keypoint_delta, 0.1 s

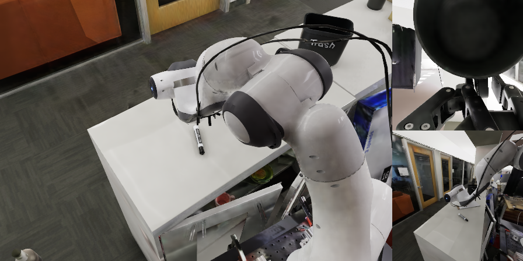R 153 778 879, 82 24 51, -53 -1 85, 26. Camera 922, 0 79 62, 100 0 0

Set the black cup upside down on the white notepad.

R523462498484554485479555493
